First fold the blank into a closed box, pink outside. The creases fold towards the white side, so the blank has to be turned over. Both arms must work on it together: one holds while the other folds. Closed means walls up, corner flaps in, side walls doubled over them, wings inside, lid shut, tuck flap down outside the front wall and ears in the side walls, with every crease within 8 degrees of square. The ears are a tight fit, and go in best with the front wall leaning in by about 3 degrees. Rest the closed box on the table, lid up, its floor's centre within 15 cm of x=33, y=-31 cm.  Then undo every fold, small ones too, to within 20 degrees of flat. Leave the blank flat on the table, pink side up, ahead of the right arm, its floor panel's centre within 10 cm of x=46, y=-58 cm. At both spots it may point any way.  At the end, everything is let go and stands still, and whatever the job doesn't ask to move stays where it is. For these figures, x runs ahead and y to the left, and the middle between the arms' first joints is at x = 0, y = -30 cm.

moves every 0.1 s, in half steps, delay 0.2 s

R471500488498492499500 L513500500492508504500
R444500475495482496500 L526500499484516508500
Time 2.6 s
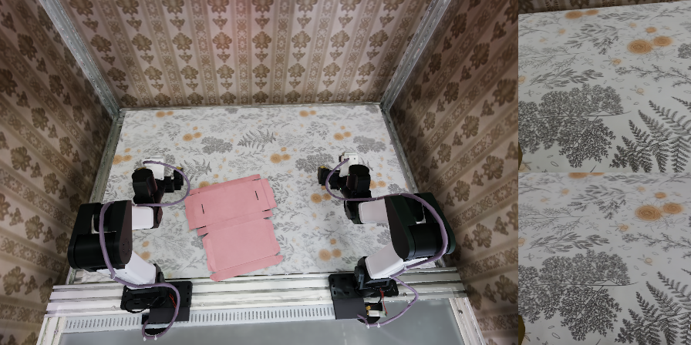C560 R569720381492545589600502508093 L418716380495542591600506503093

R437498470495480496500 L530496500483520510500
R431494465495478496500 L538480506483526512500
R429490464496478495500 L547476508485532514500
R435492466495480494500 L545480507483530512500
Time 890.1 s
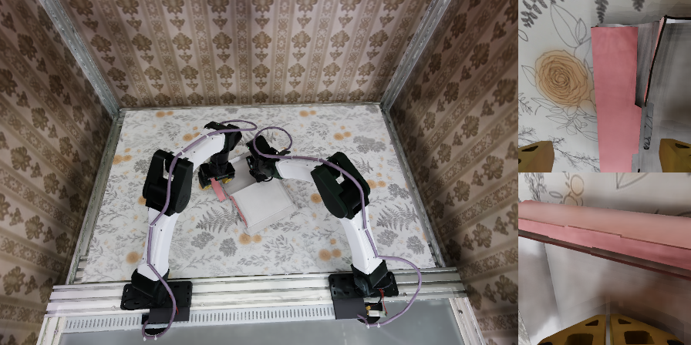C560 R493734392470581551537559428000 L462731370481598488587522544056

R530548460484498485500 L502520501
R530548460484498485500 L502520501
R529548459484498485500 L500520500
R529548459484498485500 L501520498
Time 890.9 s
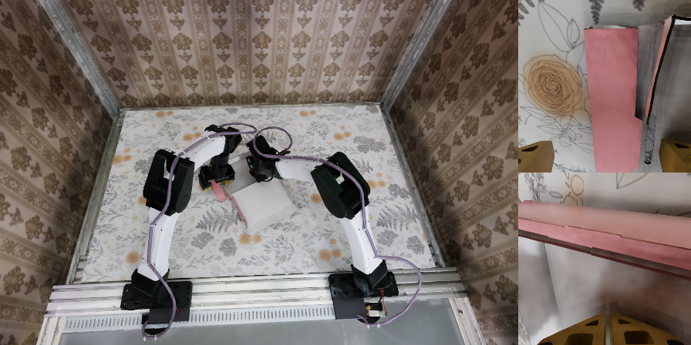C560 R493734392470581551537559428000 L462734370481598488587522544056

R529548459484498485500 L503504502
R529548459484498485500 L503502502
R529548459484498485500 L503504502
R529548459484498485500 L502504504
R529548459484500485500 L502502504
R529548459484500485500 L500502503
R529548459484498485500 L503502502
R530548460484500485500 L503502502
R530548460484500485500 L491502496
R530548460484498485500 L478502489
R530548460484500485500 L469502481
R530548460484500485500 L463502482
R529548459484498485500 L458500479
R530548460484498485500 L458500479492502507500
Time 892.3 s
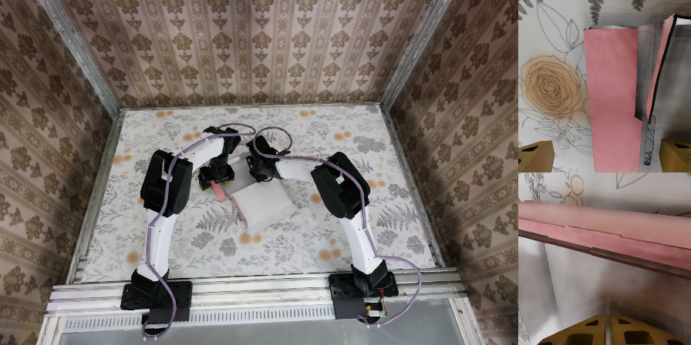C560 R493734392470581551537559428000 L462734370485598492587518545056

R530548460484498485500 L454498475493502510500
R529548459484498485500 L449498471492500511500
R529548459484498485500 L443498469490500513500
R529548459484498485500 L440498467489500514500
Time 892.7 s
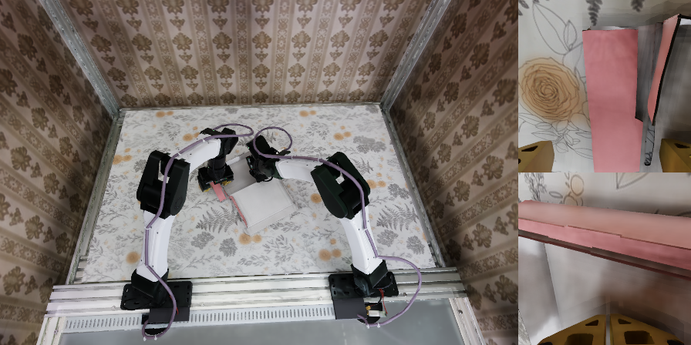C560 R493734392470581551537559428000 L461735370488599494588514545056

R529548459484500485500 L438496466488500516500
R529548459484500485500 L440496467487500518500
R530548460484498485500 L443496467485500516500
R530548460484500485500 L445496466485500516500
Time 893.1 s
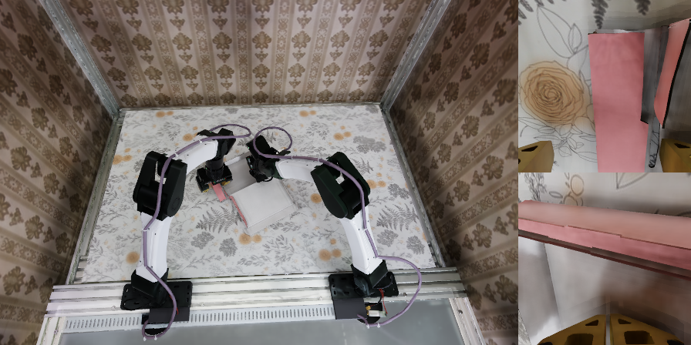C560 R493734392470581551537559428000 L460735370489599495588512545056

R530548460484500485500 L447496465487500518500
R529548459484498485500 L447496465487498518500
R530548460484500485500 L447496465487498518500
R530548460484498485500 L447496465486498519500
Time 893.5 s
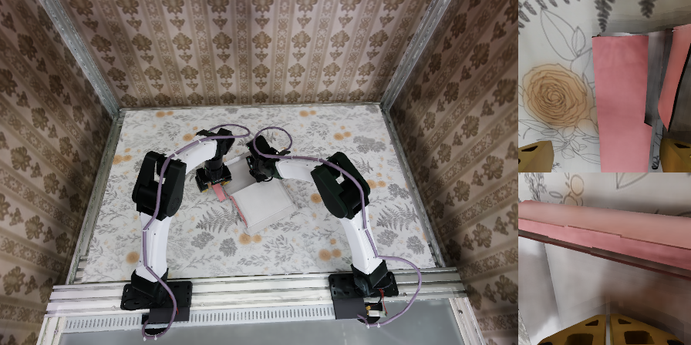C560 R493734392470581551537559428000 L460735370490599495589511545056

R529548459484498485500 L447496465486498519500
R530548460484498485500 L447496465484498518500
R529548459484498485500 L447496465484498518500
R529548459484500485500 L445492463486498519500
R529548459484498485500 L444490465486498519500
R530548460484498485500 L442488464486498519500
R530548460484500485500 L441484463484498518500
R529548459484498485500 L441484463484498518500
R529548459484498485500 L442486461486498519500
R530548460484498485500 L445486461486500519500
R529548459484500485500 L449486461486500519500
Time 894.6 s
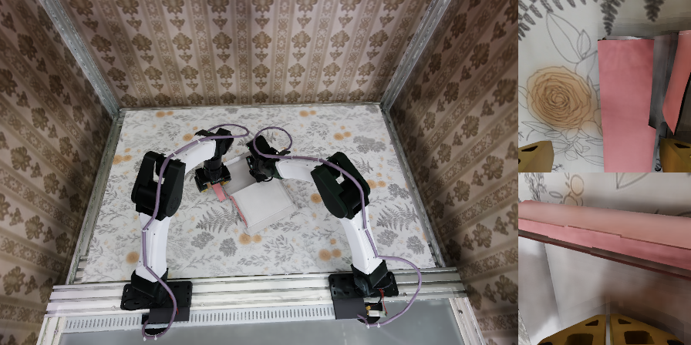C560 R493734392470581551537559428000 L459735370490599495588511546056

R529548459484498485500 L447482460486500519500
R529548459484498485500 L447478460486500519500
R530548460484500485500 L446476459486500519500
R529548459484498485500 L446472459486500519500
R529548459484498485500 L444468458484500518500
R530548460484500485500 L443466457486500519500
R530548460484500485500 L444464458485502516500
R530548460484498485500 L443460457485502516500
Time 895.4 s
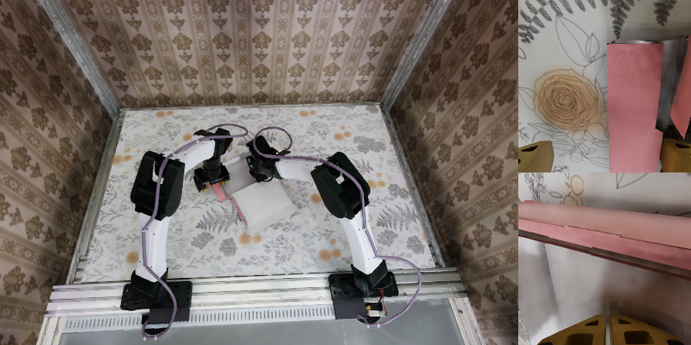C560 R493734392470581551537559428000 L458735370489599495588512546057

R530548460484498485500 L443460457485502516500
R529548459484498485500 L443462457485500516500
R529548459484498485500 L443462457487500518500
R529548459484498485500 L444462455487500518500
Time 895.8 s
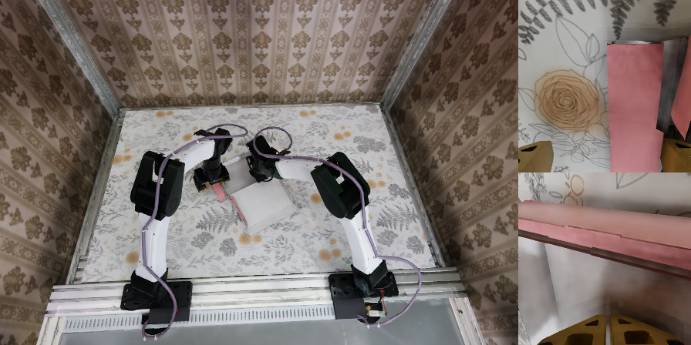C560 R493734392470581551537559428000 L458735370489599495588512545057

R529548459484500485500 L443462457487500518500
R529548459484500485500 L443462457484500518500
R529548459484498485500 L443460457484500518500
R530548460484500485500 L443460457484500518500
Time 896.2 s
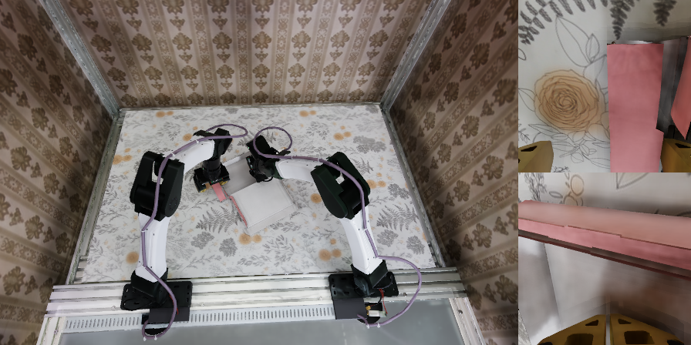C560 R493734392470581551537559428000 L458735370490599496588511545057

R530548460484500485500 L443460457484500518500
R530548460484498485500 L443460457484500518500
R530548460484500485500 L443460457484500518500
R530548460484500485500 L443460457484500518500
R529548459482498484500 L444456458484500518500
R530548460484500485500 L445452456484500518500
R530548460484498485500 L445448456484500518500
R530548460484498485500 L445446456484500518500
R530548460484498485500 L445446456484500518500
R529548459484498485500 L444446458484500518500
R529548459484498485500 L445446456484500518500
R529548459484498485500 L444446458484500518500
R529548459482500484500 L450448457484500518500
R529548459482500484500 L461460458485500516500
R530548460482500484500 L489478469488502506500
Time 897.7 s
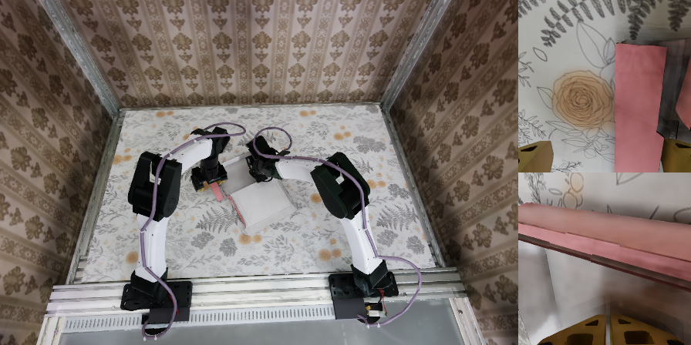C560 R493734392470581551537559428000 L453731369484599493587517546057

R530548460482500484500 L513488482494504498500
R531546463484500485500 L518494493498502493500
R529546462484500485500 L519496502500502493500
R529546462484500485500 L520498503503502492500
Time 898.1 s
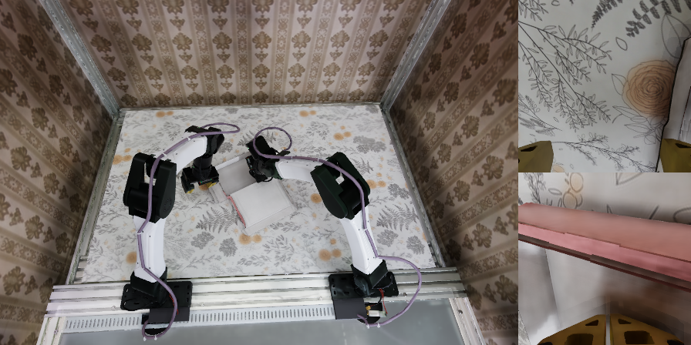C560 R493734392470581551537559428000 L448728364478597487586525545057

R529546462484500485500 L520500503503500492500
R531546463484500485500 L516502502502500494500
R531546463484500485500 L510506503
R531548463484500485500 L505506504
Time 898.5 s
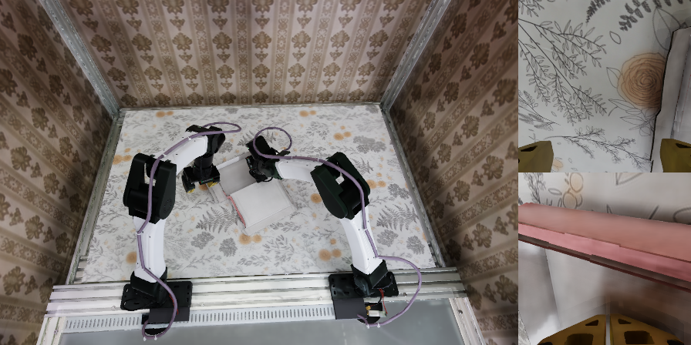C560 R493734392470581551537559428000 L450727365480597488587523544057

R529546462484500485500 L504506505
R529546462484500485500 L502506504
R531546463484500485500 L501506506
R531546463484500485500 L500506503
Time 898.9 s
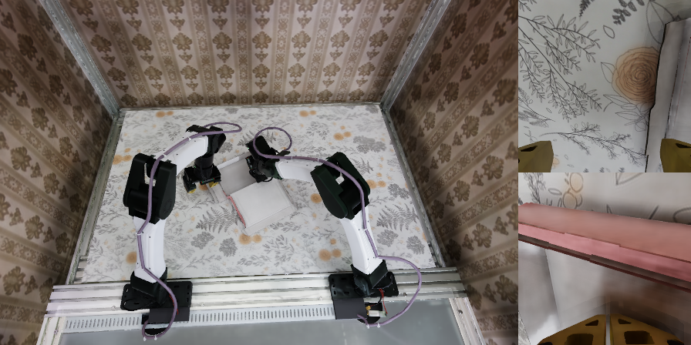C560 R493734392470581551537559428000 L450727365481598488587522544057

R531546463484500485500 L499504502
R529546462484500485500 L498504499
R529546462484500485500 L498504499
R529546462484500485500 L497504498
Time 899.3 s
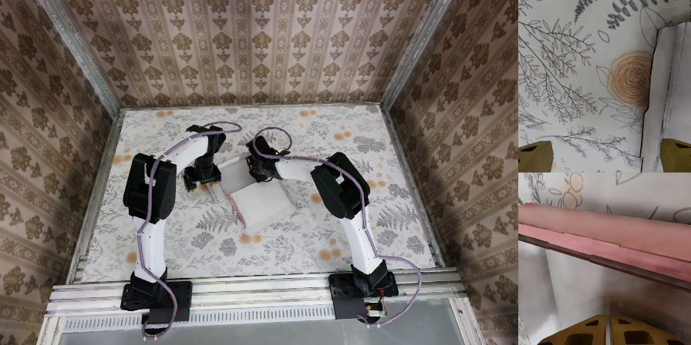C560 R493734392470581551537559428000 L451727365482598489587521545057

R531546463484500485500 L497504498
R531546463484500485500 L498504496
R531546463484500485500 L498504496
R529546462484500485500 L498504496
R529546462484500485500 L498504496
R531546463484500485500 L498504496
R531546463484500485500 L495512496
R531546463484500485500 L495518496
R529546462484500485500 L488516493
R529546462484500485500 L482512494
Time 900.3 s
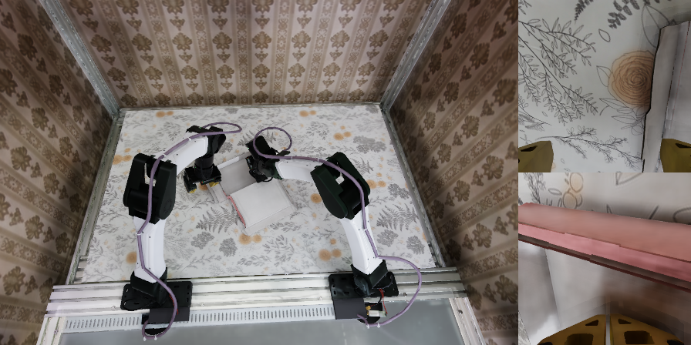C560 R493734392470581551537559428000 L450728365482598489587522545057

R529546462484500485500 L475506493
R531546463484500485500 L475500493
R531546463484500485500 L469494494
R531546463484500485500 L467488497
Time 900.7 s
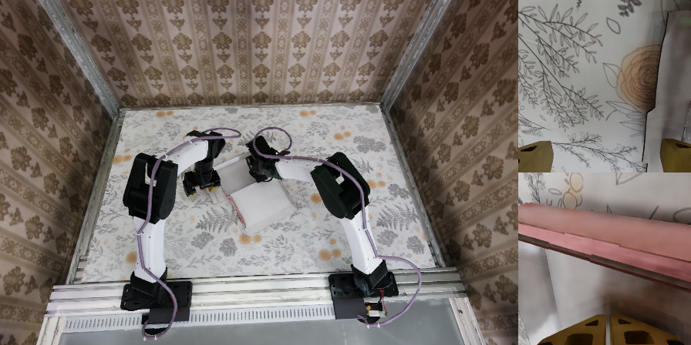C560 R493734392470581551537559428000 L449732362481597487586523545057

R529546462484500485500 L476488502504504498500
R529546462484500485500 L484488508504504498500
R529546462484500485500 L493494510508504493500
R531546463484500485500 L497500510508504489500
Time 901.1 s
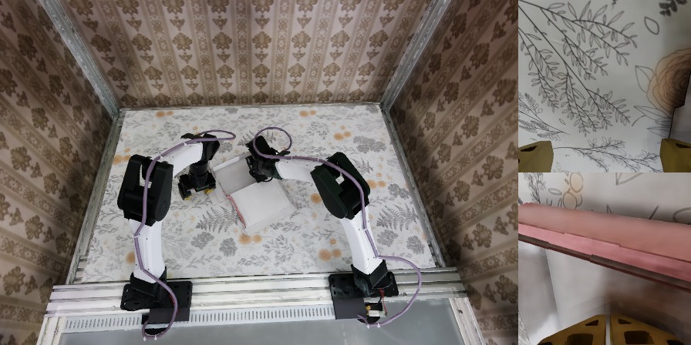C560 R493734392470581551537559428000 L446732360482597487586523546057

R531546463484500485500 L500504510512504484500
R531548463482500484500 L505506514513504480500
R529546462484500485500 L510504517514504481500
R529546462484500485500 L514504521512504484500
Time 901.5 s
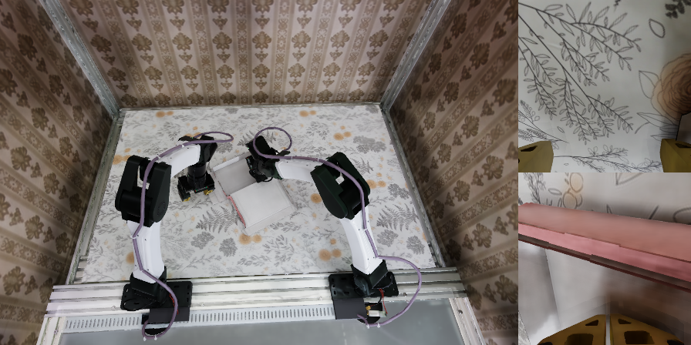C560 R493734392470581551537559428000 L445734360485598489587518546057

R529546462484500485500 L513500522511504486500
R531546463484500485500 L514504521510504487500
R531546463484500485500 L514508521510504487500
R531546463484500485500 L516508519510504487500
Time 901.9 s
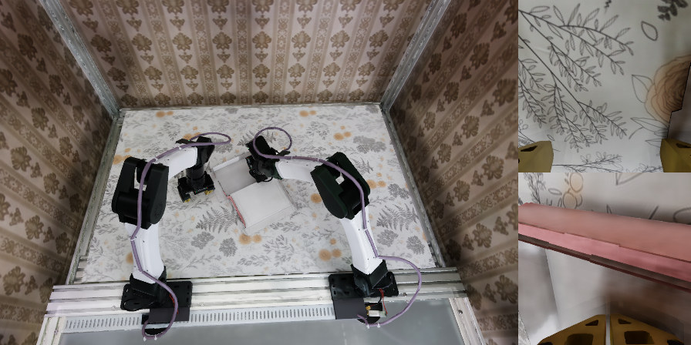C560 R493734392470581551537559428000 L446735361489599492587513547057

R529546462484500485500 L514508518507504488500
R529546462484500485500 L514508518507504488500
R529548462484500485500 L514508518506504489500
R531546463484500485500 L514508518506504489500
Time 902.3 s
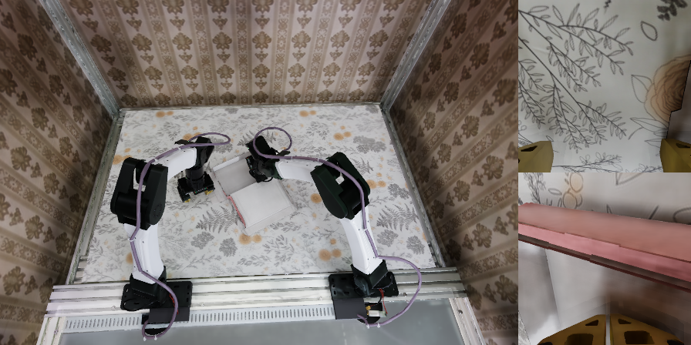C560 R493734392470581551537559428000 L446735361490599492587512547057

R531546463484500485500 L514508518507504490500
R531546463482500484500 L514508518507504490500
R531546463484500485500 L512508517506504492500
R529546462484500485500 L512506517506504492500
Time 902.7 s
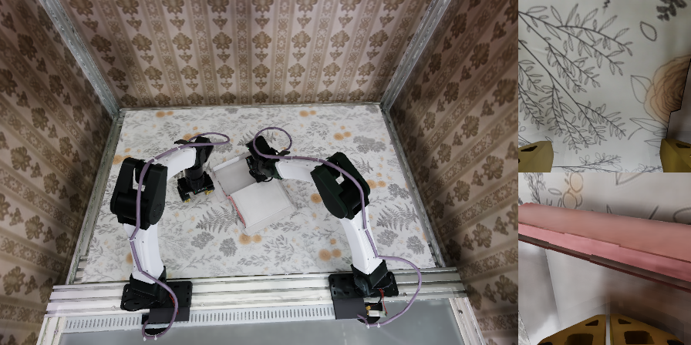C560 R493734392470581551537559428000 L446735361491599492588512547057

R529546462484500485500 L512506517506504492500
R529548462482500484500 L512508517506502492500
R531548463482500484500 L511508518506502492500
R531546463484500485500 L511506518506502492500
R531546463484500485500 L517492520510502487500
R529546462484500485500 L523476522512502481500
R529546462484500485500 L545478534513502482500
R529548462482500484500 L563478545511502486500
R531546463484500485500 L582480557511504488500
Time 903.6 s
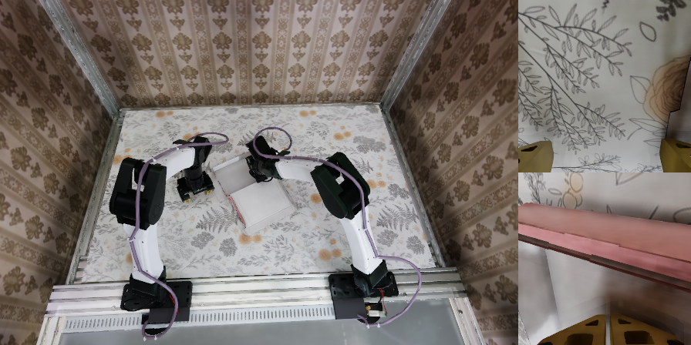C560 R493734392470581551537559428000 L446735361494600492588509547057

R531546463484500485500 L597484564510502490500
R531546463484500485500 L575502530
R529546462484500485500 L553512500493494502500
R529546462484500485500 L534510475492494504500
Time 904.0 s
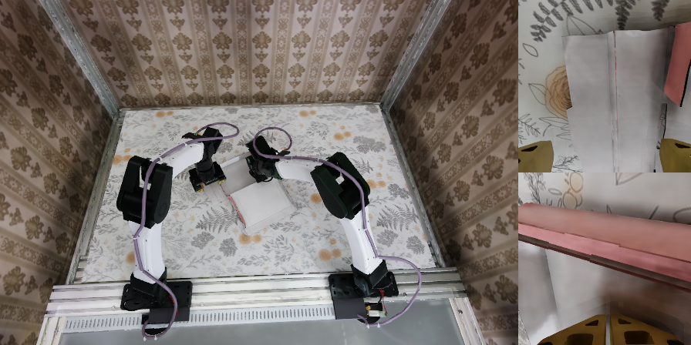C560 R493734392470581551537559428000 L461732371502600502590497543057

R529546462484500485500 L524504468494494505500
R531546463484500485500 L517502460494494505500
R531546463484500485500 L512502454494494505500
R531546463484500485500 L507498465496494505500
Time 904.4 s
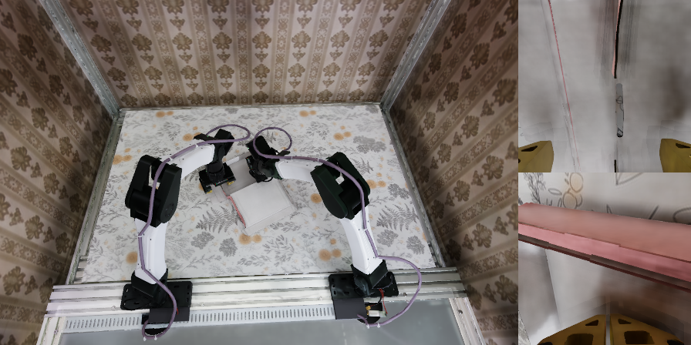C560 R493734392470581551537559428000 L466734368501600500590499544057

R529546462484500485500 L503486482500494503500
R529546462482500484500 L491482486
R529546462484500485500 L479482482
R531546463484500485500 L471482475
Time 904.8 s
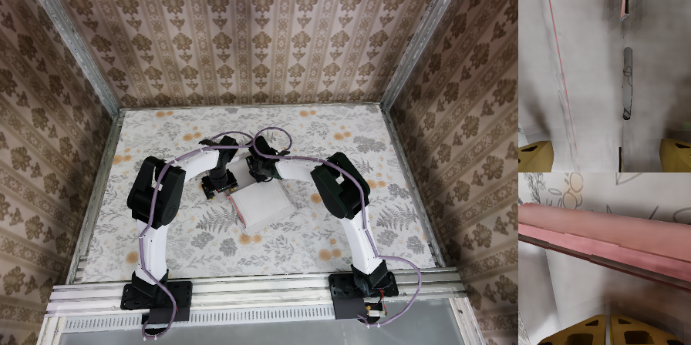C560 R493734392470581551537559428000 L468736364500600498589500545057

R531546463484500485500 L467482475
R531546463484500485500 L471482475
R529546462482500484500 L474482478
R529546462484500485500 L479482482
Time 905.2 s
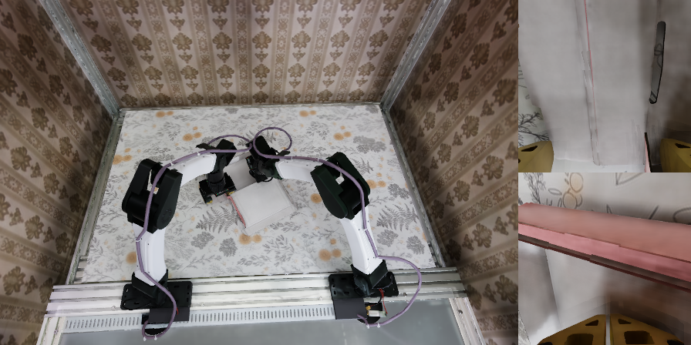C560 R493734392470581551537559428000 L465735360500600498589501545057

R529546462484500485500 L478482479
R531546463484500485500 L481484476
R531546463484500485500 L482486471495500506500
R531546463484500485500 L483486467495500506500
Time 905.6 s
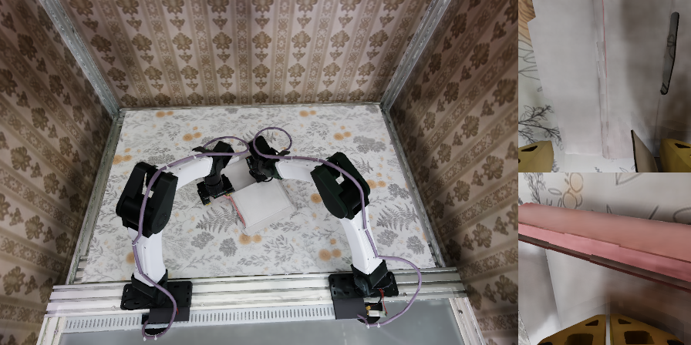C560 R493734392470581551537559428000 L465735359502600501589497545057

R529546462484500485500 L483488462492498507500
R529546462484500485500 L482488464492498507500
R529546462484500485500 L481490468491498508500
R531546463484500485500 L483492470490500507500
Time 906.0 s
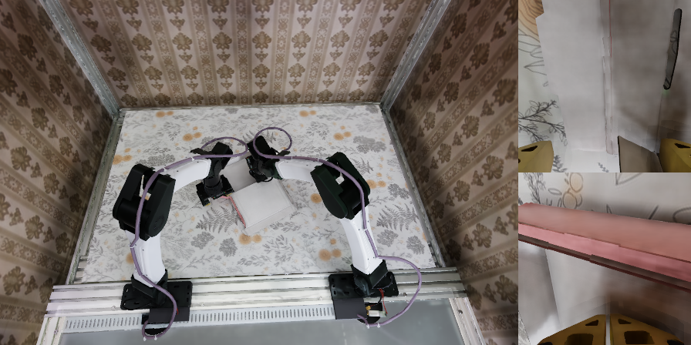C560 R493734392470581551537559428000 L465734358503600503589496546057

R531546463482500484500 L483492470490500507500
R531546463484500485500 L483492470490500507500
R529546462484500485500 L483492470490500507500
R529546462484500485500 L485492471490500507500
R531548463482500484500 L485494474490500507500
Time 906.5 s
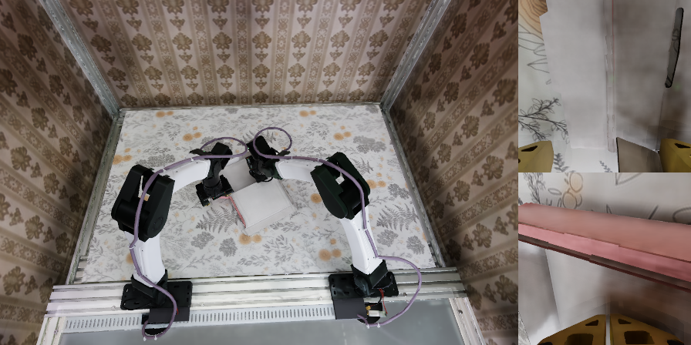C560 R493734392470581551537559428000 L464734358503600503589496546057

R531546463484500485500 L488498476490500507500
R531546463484500485500 L490500480491500506500
R529546462484500485500 L492502481492500504500
R529546462484500485500 L495502484492502504500
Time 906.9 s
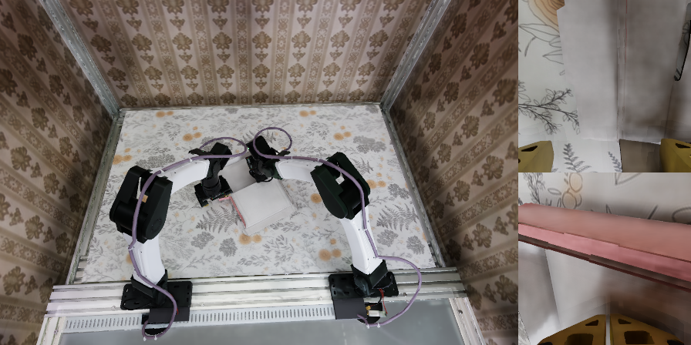C560 R493734392470581551537559428000 L463733356502600502588498547057

R529546462484500485500 L495502486493502502500
R531546463484500485500 L497502490495502504500
R531546463484500485500 L501504496
R531546463484500485500 L508504516507502498500
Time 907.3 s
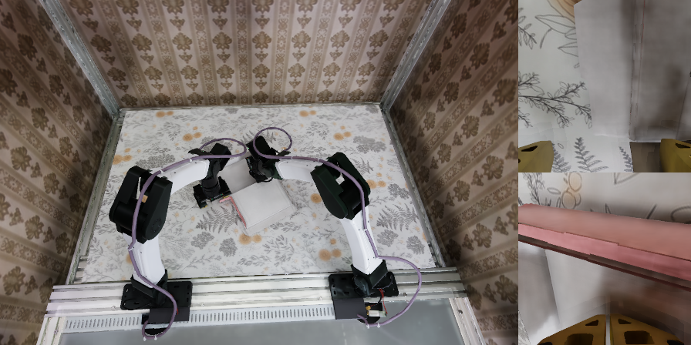C560 R493734392470581551537559428000 L461732352498600496588504547057

R529548462484500485500 L512504527512500494500
R528546463484498485500 L512504527512500494500
R529546462484500485500 L512504527510500493500
R529546462484500485500 L512504527510500493500
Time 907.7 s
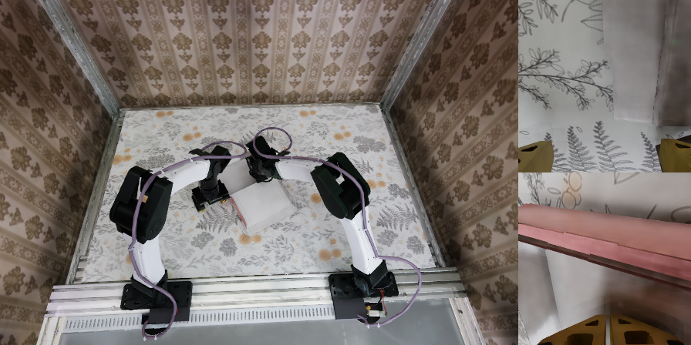C560 R493734392470581551537559428000 L461732351497600494589505546057

R529546462484500485500 L509502522508500496500
R531546463484500485500 L505502514
R531546463484500485500 L500502507
R531548463484500485500 L499502504
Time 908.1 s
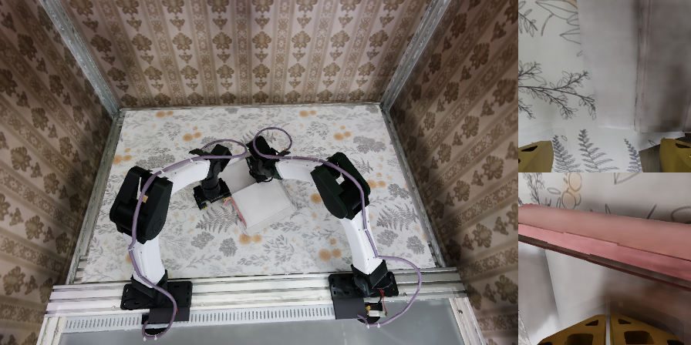C560 R493734392470581551537559428000 L462733353500600498589501546057

R529546462484500485500 L498502503
R528546463484500485500
R529546462484500485500
R531546463484500485500
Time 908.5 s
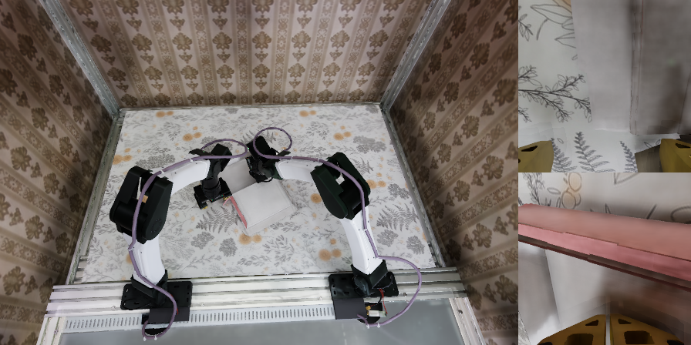C560 R493734392470581551537559428000 L463733354500600499589501546057

R529546465484500485500 L494502515
R531546463484500485500 L490500530
R529546462484500485500 L487496543
R529546462484500485500 L486496555
R529546462484500485500 L490496560
R531546463484500485500 L494494561
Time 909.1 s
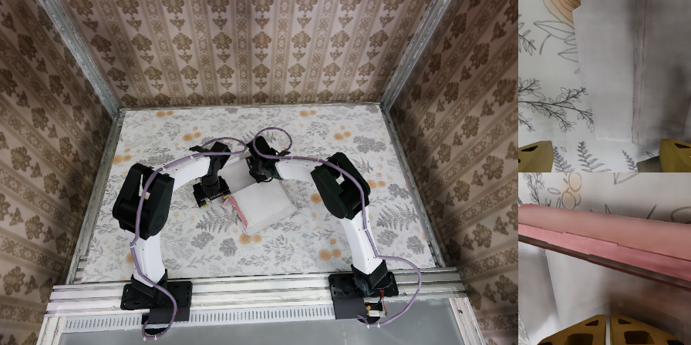C560 R493734392470581551537559428000 L461733358500600497589502546057

R531546463484500485500 L496492555
R531546463484500485500 L494492551
R528546463484498485500 L499494542
R529546462484498485500 L505496536495500504500
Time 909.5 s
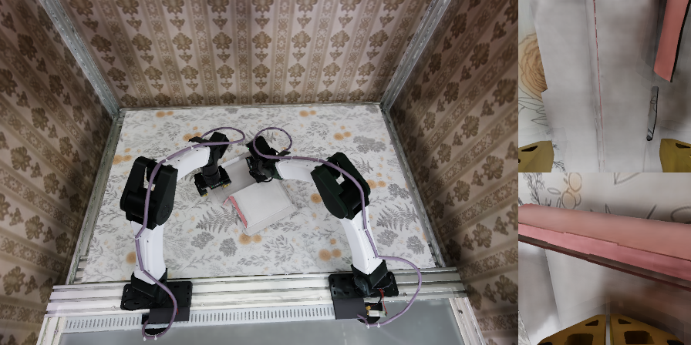C560 R493734392470581551537559428000 L462733369501600501589498546057

R529546462484500485500 L495496529493500502500
R528546463484500485500 L483496525493500502500
R528546463484500485500 L473494522492500504500
R531546463484500485500 L469496524492500504500
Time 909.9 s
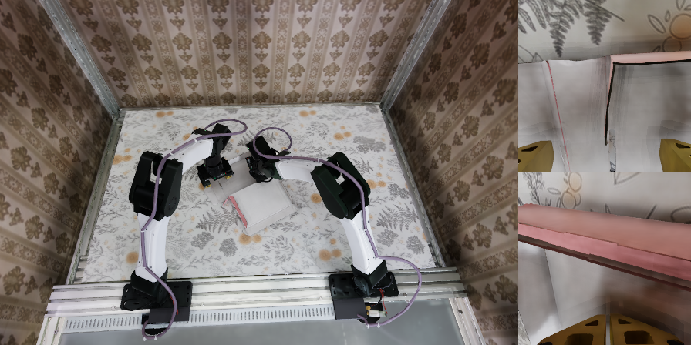C560 R493734392470581551537559428000 L463734377501600502589498545057

R531546463484500485500 L478496513493500502500
R528546463484500485500 L484496498493502502500
R528546463484498485500 L478496486493502502500
R528546463484498485500 L470496483493502502500
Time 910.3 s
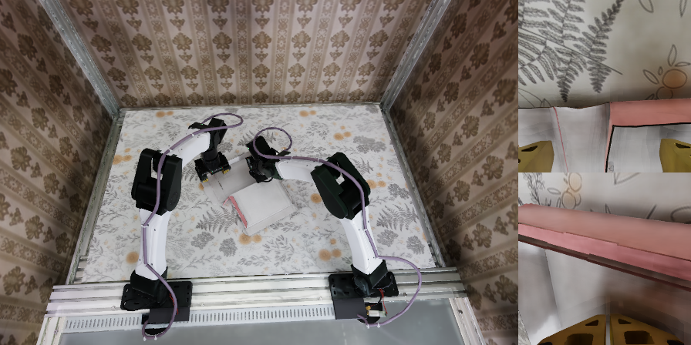C560 R493734392470581551537559428000 L460734381501600501589498546057

R531546463484500485500 L460496480493500502500
R529546462484500485500 L457496475493500502500
R529548462482500484500 L459490481
R528546463484500485500 L464482491
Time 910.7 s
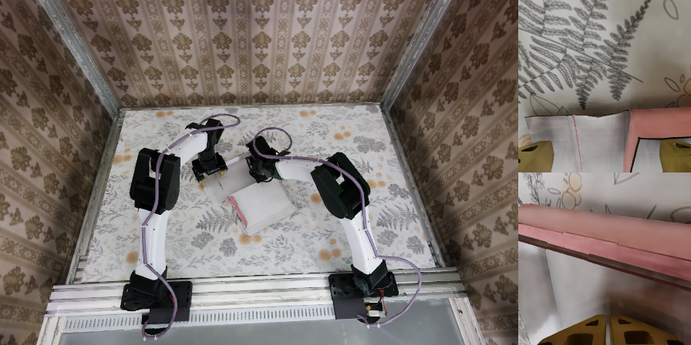C560 R493734392470581551537559428000 L456736380501600498589500546057

R528546463484500485500 L463482492
R529546462484500485500 L466482492
R529546465484500485500 L469482494
R529546465484500485500 L471482498
